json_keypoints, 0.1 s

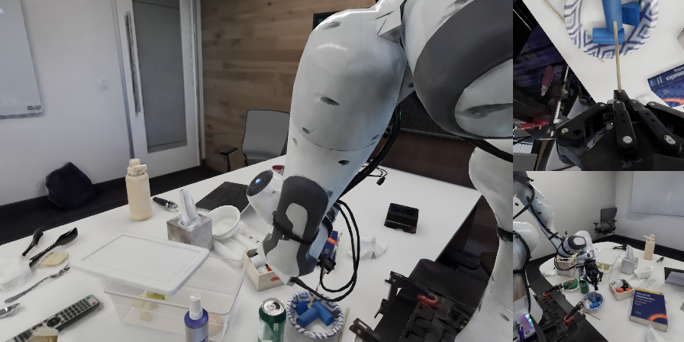R 358 -57 155, -23 -55 -80, 93 -36 -2, 5. Camera 89 543 646, 62 -71 -34, -75 -67 3
{"arm": {"points": [386.3, 9.5, 250.8, 346.6, -52.6, 155.3, 369.7, -61.5, 154.7]}}

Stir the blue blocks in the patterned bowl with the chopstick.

{"arm": {"points": [402.3, 25.9, 257.1, 362.4, -44.8, 168.2, 380.9, -52.4, 168.1]}}
